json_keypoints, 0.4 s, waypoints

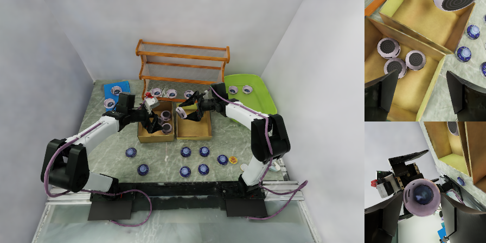R 343 -26 191, 16 91 -39, -41 -30 -86, 65. L 315 106 142, 33 -80 -51, -88 -46 14, 87. Camera -129 6 854, 53 -3 -85, -2 -100 2
{"right": {"points": [323.3, -134.4, 237.2, 360.4, -13.0, 227.4, 325.3, -38.2, 153.8]}, "left": {"points": [275.1, 201.3, 203.1, 267.8, 81.4, 150.1, 361.7, 130.0, 134.7]}}

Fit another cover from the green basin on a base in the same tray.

{"right": {"points": [311.3, -109.2, 249.9, 351.5, 9.2, 251.1, 317.7, 0.4, 190.1]}, "left": {"points": [236.2, 169.6, 225.7, 261.8, 42.4, 246.6, 343.2, 96.9, 202.5]}}
